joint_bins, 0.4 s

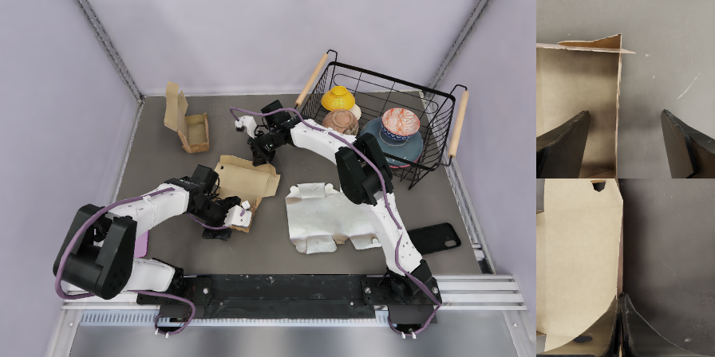R joints 36 140 114 -29 -35 -21, 404 97 38, 1 74 -68, 93 -26 -27, 2. L joints -20 81 35 -37 35 79, 179 166 29, -11 -58 -81, -98 20 -1, 67. Camera -109 19 850, 48 3 -87, 0 -100 -4

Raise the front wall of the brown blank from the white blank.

128 128 128 128 128 128 0 120 120 122 141 123 83 255
